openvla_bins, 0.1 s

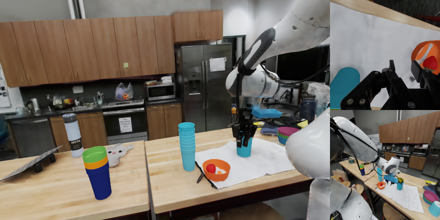R 345 154 753, -7 99 15, -90 1 -44, 36. Camera 491, -9 -97 -24

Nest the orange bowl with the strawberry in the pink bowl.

123 130 128 127 127 129 103
